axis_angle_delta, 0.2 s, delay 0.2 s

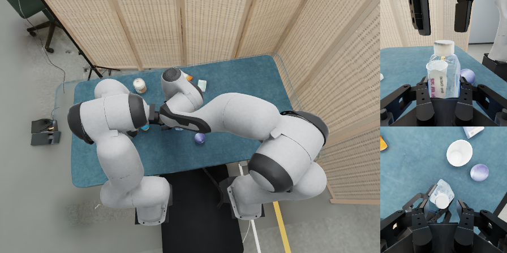R 381 88 207, 0 0 -100, -86 -51 0, 50. L 383 94 111, -6 -98 -21, -100 6 0, 44. Camera -37 44 1114, 35 -2 -94, -5 -100 0

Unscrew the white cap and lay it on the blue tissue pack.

right position: 0.1 0.1 -1.3; rotation: 0.24 -0.91 0.33 0.2; gripper: 5.0
left position: 0.0 0.0 0.0; rotation: 0.76 -0.21 0.61 0.1; gripper: 0.4
